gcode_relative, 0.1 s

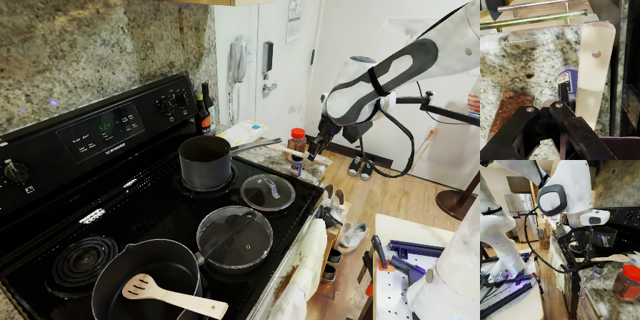R 385 -308 141, 21 -8 -97, 33 94 0, 52. Camera 329 504 652, 32 -76 -57, -92 -39 0

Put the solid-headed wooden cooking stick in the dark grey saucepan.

G91 G1 X0.5 Y0.0 Z-2.8 A0.0 B0.0 C0.0 S51.9
